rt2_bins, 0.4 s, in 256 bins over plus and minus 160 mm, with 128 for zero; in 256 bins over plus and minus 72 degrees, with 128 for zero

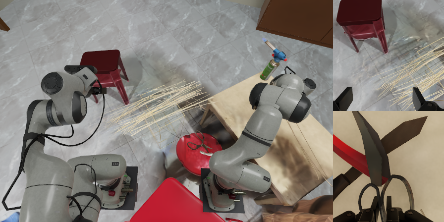R 494 -756 430, 11 -2 -99, -26 -97 -1, 14. L 352 364 820, 50 1 -86, 0 -100 -1, 88. Camera -153 1 1594, 46 1 -89, 2 -100 0

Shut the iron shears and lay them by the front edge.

0 125 129 157 128 128 127 254 128 128 128 128 128 128 0
